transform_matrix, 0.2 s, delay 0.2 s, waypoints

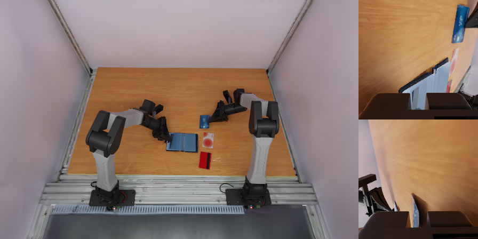R 389 -168 18, 3 87 -49, -5 -49 -87, 1. L 276 52 20, -9 -76 -64, -4 -64 77, 0. Camera -141 14 947, 50 -1 -86, -1 -100 1
right matrix: 0.998 -0.052 0.030 0.389 -0.052 -0.489 0.871 -0.168 -0.030 -0.871 -0.491 0.018; gripper: 0.001
left matrix: 0.996 -0.038 -0.085 0.276 -0.090 -0.643 -0.761 0.052 -0.026 0.765 -0.643 0.020; gripper: 0.000

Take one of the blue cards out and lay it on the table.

right matrix: 0.998 -0.050 0.034 0.390 -0.055 -0.507 0.860 -0.169 -0.026 -0.860 -0.509 0.014; gripper: 0.000
left matrix: 0.997 -0.026 -0.067 0.273 -0.065 -0.720 -0.691 0.070 -0.030 0.694 -0.720 -0.004
